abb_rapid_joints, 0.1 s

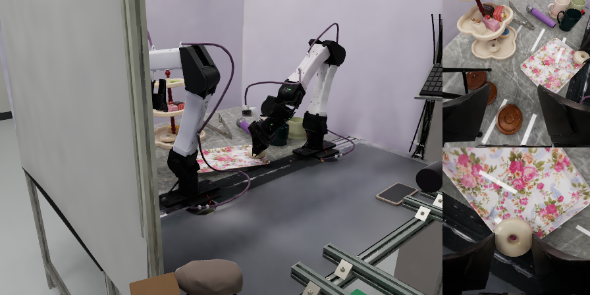R joints 93 77 36 -24 37 55, 64 -37 66, 59 38 -71, 51 -86 -4, 64. L joints 26 73 65 -77 70 84, 250 270 247, 44 -83 -34, -88 -47 0, 85. Camera -881 879 583, 73 -58 -36, -62 -78 0
T_ROB_R: MoveAbsJ [92.5,76.9,35.9,-24.3,36.8,54.9], vmax, fine, tool0;
T_ROB_R: g_MoveTo 63.6;
T_ROB_L: MoveAbsJ [25.8,72.9,65.1,-77.4,69.7,84.0], vmax, fine, tool0;
T_ROB_L: g_MoveTo 85.3;

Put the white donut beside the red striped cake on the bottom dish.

T_ROB_R: MoveAbsJ [92.4,74.4,39.9,-31.5,37.2,55.3], vmax, fine, tool0;
T_ROB_R: g_MoveTo 56.7;
T_ROB_L: g_MoveTo 86.3;
